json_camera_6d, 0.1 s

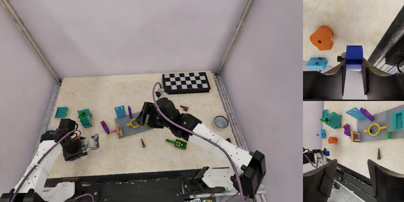R -34 87 811, -58 -15 80, 78 18 60, 70. L -384 265 876, 6 48 88, 30 83 -47, 33. Camera 983, 0 -56 -83
{"right": {"position": [-0.034, 0.087, 0.811], "rotation": [0.233, -0.972, -0.010, 0.780, 0.181, 0.598], "gripper": 0.070}, "left": {"position": [-0.384, 0.265, 0.876], "rotation": [0.952, -0.291, 0.097, 0.301, 0.830, -0.470], "gripper": 0.033}}

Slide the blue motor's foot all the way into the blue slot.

{"right": {"position": [-0.033, 0.080, 0.804], "rotation": [0.299, -0.954, 0.015, 0.776, 0.252, 0.578], "gripper": 0.070}, "left": {"position": [-0.357, 0.242, 0.867], "rotation": [0.841, -0.532, 0.099, 0.507, 0.711, -0.487], "gripper": 0.000}}
